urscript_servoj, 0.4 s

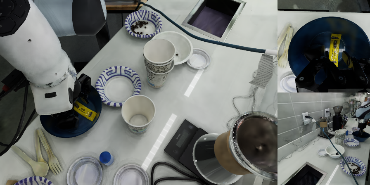R joints 0 48 8 -71 -7 118 -49, 749 63 34, -1 0 -100, -84 54 1, 45. Camera 959 240 540, -46 1 -89, 1 100 0
servoj([-0.0080, 0.8298, 0.1320, -1.2379, -0.1181, 2.0671, -0.8512])
rq_move(125)

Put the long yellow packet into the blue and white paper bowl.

servoj([-0.0059, 0.8264, 0.1269, -1.2479, -0.1189, 2.0726, -0.8508])
